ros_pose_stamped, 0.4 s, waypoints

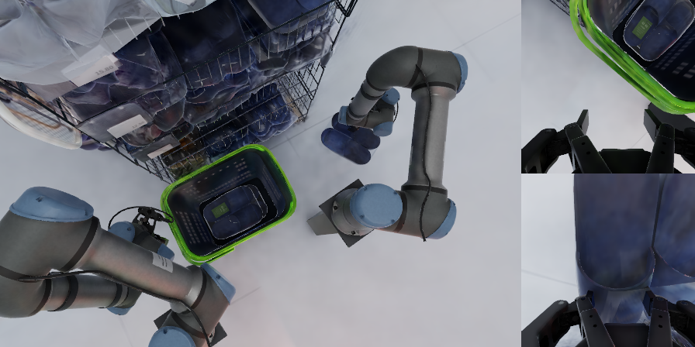R 300 -704 203, 8 24 -97, -36 91 19, 59. L 331 312 487, 0 1 -100, -83 -56 0, 72. Camera 96 -12 1729, 17 -11 -98, -56 -83 0
right_pose: {position: {x: 0.3003, y: -0.7036, z: 0.2027}, orientation: {x: -0.175, y: 0.977, z: 0.110, w: 0.060}}
right_gripper: {position: 0.0585}
left_pose: {position: {x: 0.3311, y: 0.3115, z: 0.4870}, orientation: {x: -0.883, y: 0.469, z: 0.003, w: 0.001}}
left_gripper: {position: 0.0715}

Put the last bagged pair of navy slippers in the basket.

right_pose: {position: {x: 0.3004, y: -0.6054, z: 0.3259}, orientation: {x: -0.285, y: 0.950, z: 0.117, w: 0.049}}
right_gripper: {position: 0.0183}
left_gripper: {position: 0.0721}
